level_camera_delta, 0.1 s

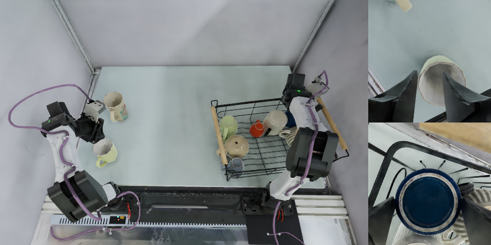R 472 828 541, 67 67 32, 45 -2 -89, 84. L -369 800 425, 32 78 53, 85 0 -52, 31. Camera 966, -3 86 51, 100 3 0

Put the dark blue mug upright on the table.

R504438504509500495482 L533485499504498491501
